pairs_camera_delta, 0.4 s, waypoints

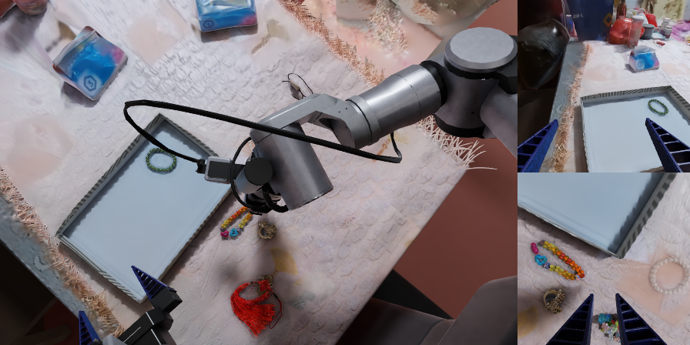R -5 24 803, -23 16 96, 13 -97 19, 27. L -236 190 638, -62 -65 44, 75 -65 10, 103. Camera 861, 0 -22 -97

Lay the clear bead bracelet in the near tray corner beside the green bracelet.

R: position x=+8 y=-72 z=+31 rotation rx=-1.6 ry=+1.6 rz=+12.6 grip=+1 | L: position x=+0 y=+0 z=+0 rotation rx=+0.0 ry=-0.1 rz=+0.0
